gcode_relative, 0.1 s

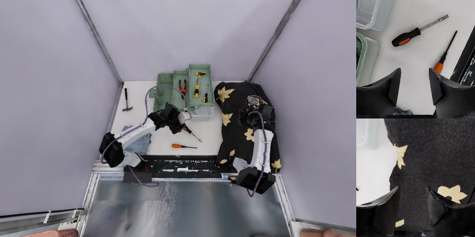R 252 -355 209, 70 6 -71, 8 -100 -1, 49. L 227 43 156, 25 -59 -77, -93 -36 -3, 50. Camera -177 29 982, 49 2 -87, 1 -100 -2

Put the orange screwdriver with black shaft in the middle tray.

T1 G91 G1 X0.0 Y0.0 Z0.0 A0.0 B0.0 C0.0 S49.7
T2 G91 G1 X-13.3 Y2.6 Z-12.1 A0.5 B0.3 C-3.9 S49.8
